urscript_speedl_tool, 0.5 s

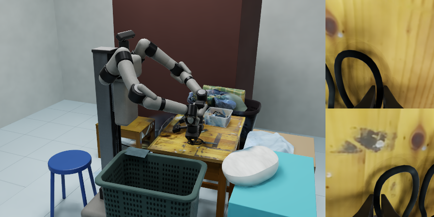R 168 791 1599, 6 97 24, 23 -25 94, 7. L 198 793 1679, -6 99 -15, 31 17 94, 7. Camera 815, 0 34 94, 100 0 0

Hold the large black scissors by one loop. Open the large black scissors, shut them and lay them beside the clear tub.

speedl(in_tool([0.007, 0.009, 0.001, 0.00, -0.03, 0.12]), a=5) # right
rq_move(255) # right
speedl(in_tool([0.008, -0.007, 0.001, -0.02, -0.03, -0.12]), a=5) # left
rq_move(255) # left
